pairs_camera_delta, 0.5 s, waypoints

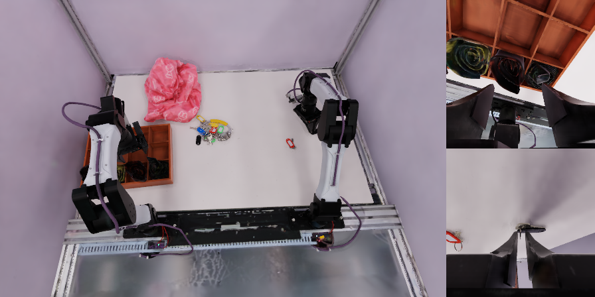R 388 -88 1093, 16 57 80, 89 -45 13, 15. L -326 21 896, -12 25 96, 90 -39 21, 76. Camera 947, 0 -47 -89

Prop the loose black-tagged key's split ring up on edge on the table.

R: position x=-1 y=-2 z=-5 rotation rx=+0.0 ry=-0.2 rz=-0.2 grip=-1 | L: position x=+0 y=+0 z=+0 rotation rx=-0.1 ry=+0.0 rz=+0.0 grip=+1
